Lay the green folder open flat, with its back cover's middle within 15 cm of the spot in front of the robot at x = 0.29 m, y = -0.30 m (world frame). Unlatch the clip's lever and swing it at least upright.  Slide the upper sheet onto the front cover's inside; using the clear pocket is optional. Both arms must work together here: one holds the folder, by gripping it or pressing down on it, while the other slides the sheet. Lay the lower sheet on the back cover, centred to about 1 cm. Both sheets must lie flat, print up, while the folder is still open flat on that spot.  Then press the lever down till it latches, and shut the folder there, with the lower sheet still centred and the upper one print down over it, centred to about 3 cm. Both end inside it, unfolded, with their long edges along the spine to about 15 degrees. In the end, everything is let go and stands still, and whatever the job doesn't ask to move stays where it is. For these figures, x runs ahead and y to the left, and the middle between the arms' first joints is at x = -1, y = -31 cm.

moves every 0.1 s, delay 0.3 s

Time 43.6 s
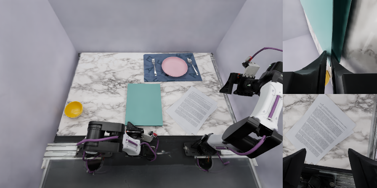C561 R611655346481578559597523502082 L479704317497539592500592461007

L495499500503497495494
L494497500506494488494
L494495500509491480494
L492493502511490477494
L491491503511490475494
L491490504511491474494
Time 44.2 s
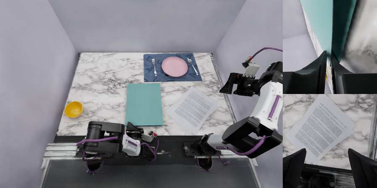C561 R611655346481578559597523502082 L479704316498538592508592462007

L491489504510492474494
L490489504508492472494
L490489504506492471495
L490490504505493471495
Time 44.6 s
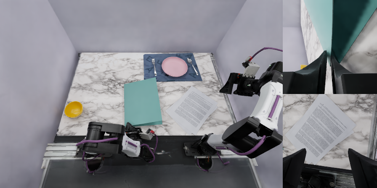C561 R611655346481578559597523502082 L477703316498532595533590470006

L490491504504493472495
L490492504503493472495
L491494504503493471495
L492495504503492471496
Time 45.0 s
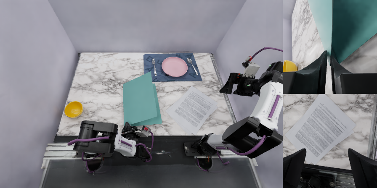C561 R611655346481578559597523502082 L475701316500530596559577476005

L492496503502492471496
L493496503502492470496
L491496503502493470496
L491497504502493470496
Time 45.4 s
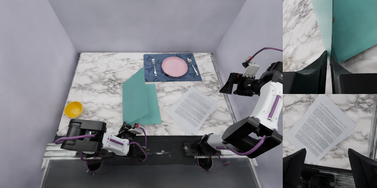C561 R611655346481578559597523502082 L473700316502529596579558480005

L492498504502493471496
L493498503502493471497
L494498503502493472497
L493498503502493473497
